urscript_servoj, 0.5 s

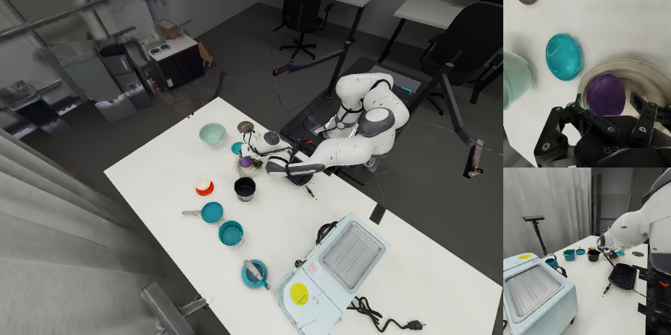R joints 46 79 -64 -117 84 142 -71, 518 -300 27, 5 -43 -90, -11 90 -43, 88. Camera 970 154 990, -39 -36 -85, -67 74 -1
servoj([0.7980, 1.3857, -1.1228, -2.0493, 1.4622, 2.4851, -1.2319])
rq_move(0)

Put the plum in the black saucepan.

servoj([0.7969, 1.3787, -1.1229, -2.0539, 1.4674, 2.4862, -1.2351])
rq_move(116)
